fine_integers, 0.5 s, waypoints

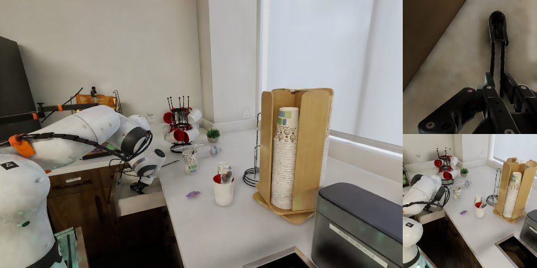R 426 587 -131, -29 53 -80, 95 26 -18, 19. Camera 135 -560 521, 55 79 -27, 81 -58 -6
42636,58696,-13127,-15928,-19602,-3149,1940

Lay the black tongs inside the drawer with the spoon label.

42507,58720,-13189,-15917,-19603,-3165,5853
